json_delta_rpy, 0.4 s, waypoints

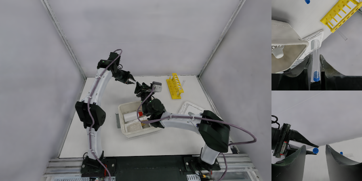R 381 43 309, 96 7 28, 18 -90 -41, 33. L 448 95 258, 37 -47 -80, 70 -42 57, 10. Camera -76 73 802, 63 0 -77, -2 -100 -2

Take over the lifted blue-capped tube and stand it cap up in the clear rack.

{"right": {"position": {"x": 0.0, "y": -0.1, "z": -0.1}, "grip": 0.39}, "left": {"position": {"x": -5.5, "y": -8.1, "z": 10.1}, "rotation": {"roll": -1.2, "pitch": 0.1, "yaw": -1.4}, "grip": 0.00}}
